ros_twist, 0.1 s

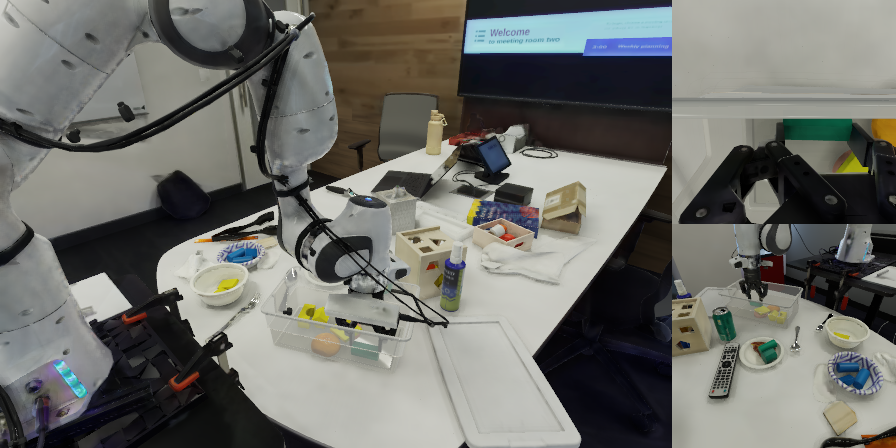R 491 -196 34, 0 0 -100, -45 89 0, 60. Camera 13 -581 631, 64 63 -44, 69 -72 -2

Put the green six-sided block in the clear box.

twist: {linear: {x: 0.003, y: -0.003, z: 0.007}, angular: {x: 0.00, y: 0.00, z: 0.00}}
gripper: {position: 0.019}
